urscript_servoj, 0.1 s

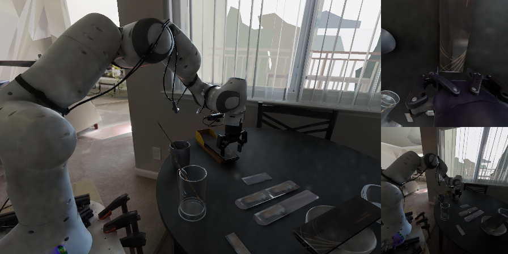R joints 22 51 -15 -85 15 133 101, 699 123 51, -1 0 -100, 99 -14 -1, 89. Camera 52 -504 562, 51 76 -39, 83 -56 1
servoj([0.3840, 0.8889, -0.2554, -1.4883, 0.2641, 2.3290, 1.7582])
rq_move(0)

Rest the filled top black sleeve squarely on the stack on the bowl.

servoj([0.3856, 0.9012, -0.2491, -1.5016, 0.2732, 2.3681, 1.7560])
